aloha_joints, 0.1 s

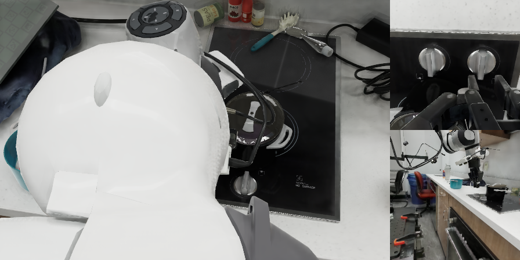R joints -11 7 17 -130 -16 145 18, 572 37 77, 18 -11 -98, 1 99 -11, 25. Camera 70 -61 755, 63 14 -76, 18 -98 -3
[-0.197, 0.118, 0.293, -2.262, -0.271, 2.532, 0.306, 0.29]

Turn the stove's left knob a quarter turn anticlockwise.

[-0.204, 0.131, 0.300, -2.242, -0.274, 2.524, 0.312, 0.29]
